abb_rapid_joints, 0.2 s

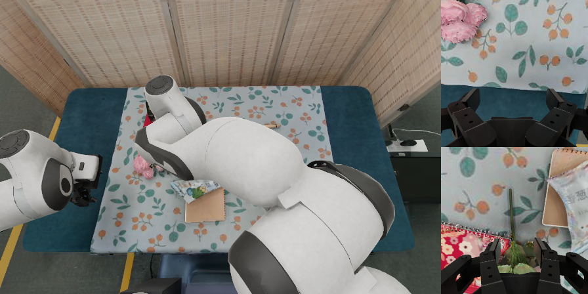R joints 27 32 8 -101 -5 132 74, 551 118 119, 0 1 -100, -99 -13 0, 44. L joints 18 -9 1 -153 1 144 63, 391 383 152, 0 0 -100, -100 -1 0, 85. Camera 194 -26 878, 41 0 -91, -3 -100 -1
T_ROB_R: MoveAbsJ [26.6,31.5,7.9,-101.3,-4.9,132.5,73.9], vmax, fine, tool0;
T_ROB_R: g_MoveTo 44.0;
T_ROB_L: MoveAbsJ [17.9,-8.8,1.2,-152.7,0.5,143.9,63.0], vmax, fine, tool0;
T_ROB_L: g_MoveTo 84.9;

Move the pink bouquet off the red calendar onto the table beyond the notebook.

T_ROB_R: MoveAbsJ [26.8,34.5,7.8,-99.0,-5.8,132.9,72.9], vmax, fine, tool0;
T_ROB_R: g_MoveTo 44.3;
